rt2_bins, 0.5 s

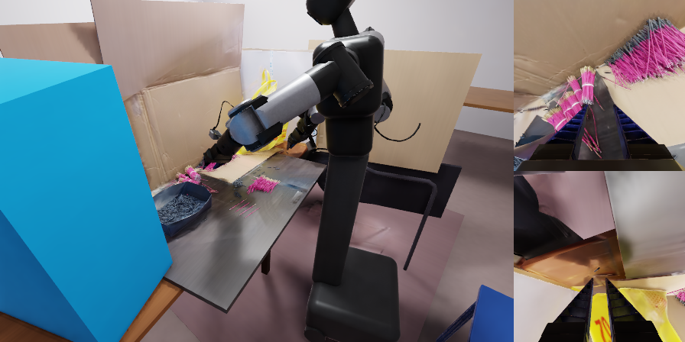R 246 -274 17, 40 -20 -89, 44 90 0, 24. L 494 130 58, 66 -13 -74, -50 -81 -31, 50. Camera -85 1032 645, 32 -81 -50, -93 -37 0

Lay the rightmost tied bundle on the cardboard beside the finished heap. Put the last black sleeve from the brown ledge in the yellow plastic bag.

0 129 127 128 128 128 128 195 158 134 123 129 119 120 123
